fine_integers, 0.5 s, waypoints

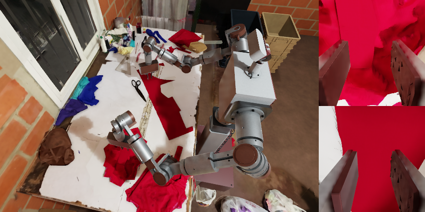R 592 -321 98, 0 0 -100, -87 -50 1, 24. L 600 325 139, 0 0 -100, -100 3 0, 30. Camera 321 656 1183, 10 -54 -83, -98 -19 0
59241,-32131,9805,27131,-15722,-9,2388,60028,32454,13898,-21840,22527,29,3032

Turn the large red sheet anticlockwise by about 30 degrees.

done
